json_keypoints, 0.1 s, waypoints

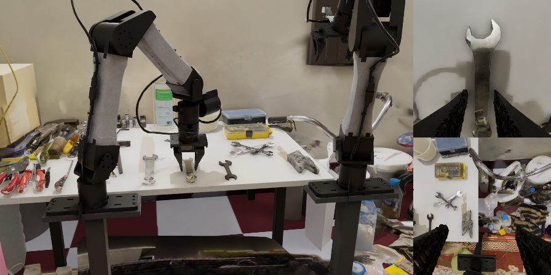R 272 -356 310, 43 2 -90, -2 -100 -3, 94. L 212 74 14, 12 1 -99, -3 -100 -1, 38. Camera -845 166 456, 94 -13 -32, -14 -99 0
{"right": {"points": [220.0, -358.7, 418.4, 273.4, -299.4, 312.2, 271.1, -413.2, 308.5]}, "left": {"points": [197.4, 73.0, 132.9, 211.1, 44.9, 13.4, 213.1, 103.2, 14.2]}}

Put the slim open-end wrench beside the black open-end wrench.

{"right": {"points": [219.9, -358.6, 418.5, 273.2, -299.1, 312.3, 271.0, -413.0, 308.6]}, "left": {"points": [197.1, 74.4, 160.7, 211.4, 52.0, 41.4, 212.9, 98.7, 41.9]}}
